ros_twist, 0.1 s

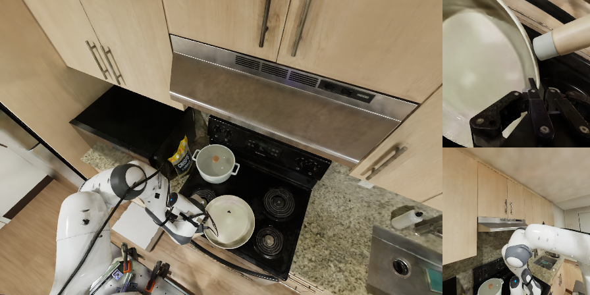R 443 22 74, 15 -29 -94, -44 83 -33, 9. Camera 189 -227 1279, 50 27 -82, 47 -88 0

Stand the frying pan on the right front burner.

twist: {linear: {x: 0.023, y: -0.141, z: -0.001}, angular: {x: 0.00, y: 0.00, z: 0.00}}
gripper: {position: 0.000}
